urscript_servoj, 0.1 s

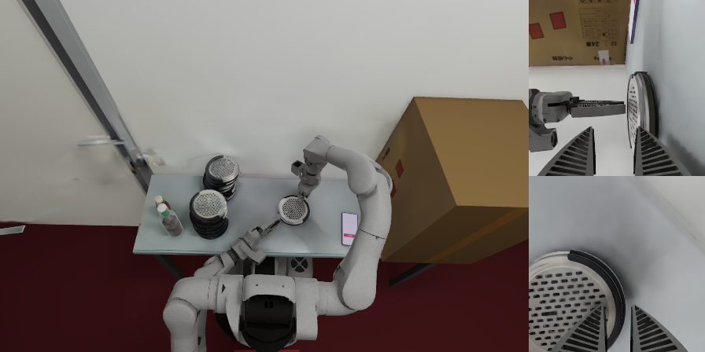R joints 40 -17 -147 -84 120 -55 13, 510 -167 50, 0 0 -100, 70 -71 0, 28. L joints 124 2 -2 -123 94 -47 7, 386 -44 63, 69 -72 -4, -2 3 -100, 47. Camera -152 25 1295, 53 0 -85, 4 -100 3
servoj([0.6912, -0.2931, -2.5708, -1.4712, 2.0928, -0.9666, 0.2295]) # right
rq_move(195) # right
servoj([2.1579, 0.0280, -0.0362, -2.1511, 1.6418, -0.8175, 0.1234]) # left
rq_move(155) # left

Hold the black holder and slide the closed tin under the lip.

servoj([0.6836, -0.2946, -2.5738, -1.4700, 2.0916, -0.9599, 0.2235]) # right
rq_move(191) # right
rq_move(152) # left
